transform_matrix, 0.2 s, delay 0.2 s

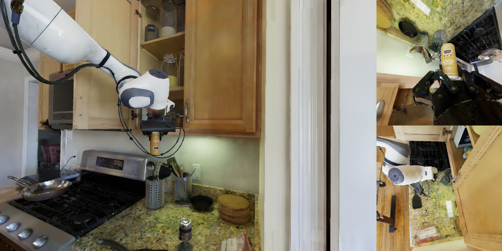R 663 12 462, 55 45 -71, -64 77 0, 47. Camera 48 -461 519, 90 43 1, 43 -90 2
matrix: -0.545 -0.637 0.545 0.663 -0.453 0.771 0.447 0.012 -0.705 -0.004 -0.709 0.462; gripper: 0.047

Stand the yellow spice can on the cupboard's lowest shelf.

matrix: -0.686 -0.248 0.684 0.672 -0.178 0.969 0.172 0.042 -0.705 -0.004 -0.709 0.595; gripper: 0.007
